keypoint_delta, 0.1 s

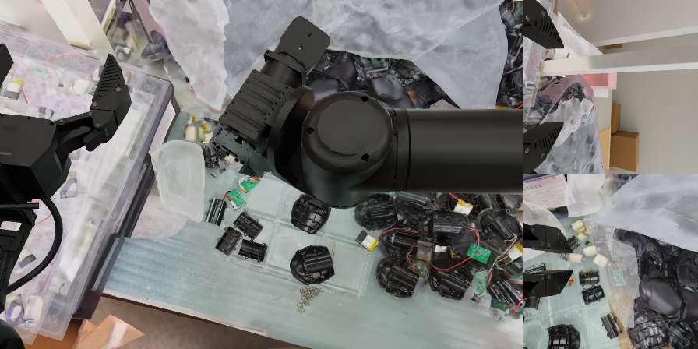R -34 700 245, -19 97 13, 83 23 -51, 28. L -210 493 297, 9 29 95, 99 1 -10, 108. Camera 750, 0 95 30, 100 0 0

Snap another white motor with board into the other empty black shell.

R494501500502498514502501499
